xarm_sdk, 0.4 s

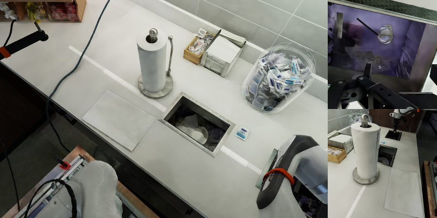R 527 -476 45, -1 1 -100, -24 97 1, 87. Camera 122 -180 853, 36 28 -89, 63 -78 1
arm.set_servo_cartesian([526.6, -476.4, 45.3, 179.6, -0.4, -166.0])
arm.set_gripper_position(846)

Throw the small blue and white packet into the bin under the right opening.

arm.set_servo_cartesian([546.8, -397.0, 62.0, 179.7, -0.1, -170.2])
arm.set_gripper_position(850)
